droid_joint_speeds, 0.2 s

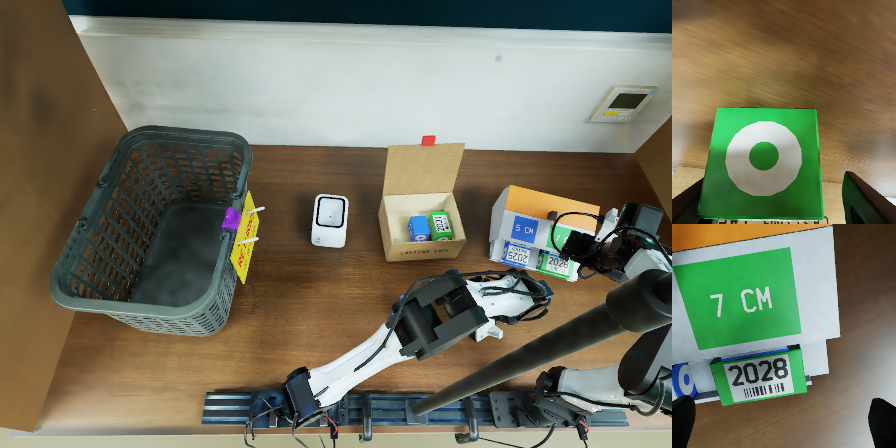R joints -26 81 53 -33 0 2, 313 -400 139, 45 -21 -87, -43 -90 0, 89. L joints -69 138 106 -65 -36 79, 260 -111 36, 51 31 -80, -52 85 -1, 61. Camera -119 211 940, 54 -3 -84, 0 -100 4

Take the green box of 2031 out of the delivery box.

[0.00, 0.00, 0.00, 0.00, 0.00, 0.00, 0.11, -0.03, -0.02, 0.06, -0.08, 0.01, -0.05, 0.38]
